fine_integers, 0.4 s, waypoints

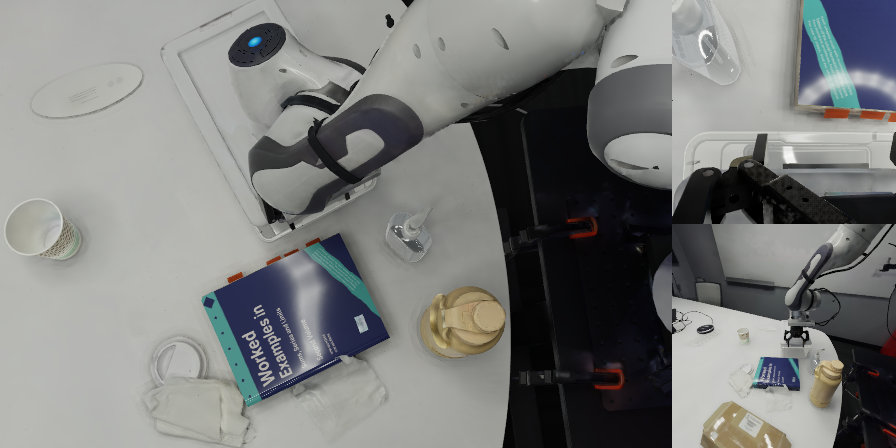R 504 -182 113, -15 34 -93, 92 40 0, 88. Camera 504 61 1130, -2 -21 -98, -99 10 0
50447,-18155,11323,-15363,-23512,-2989,8800

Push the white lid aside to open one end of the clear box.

51716,-21527,10975,-15333,-23526,-2941,8800
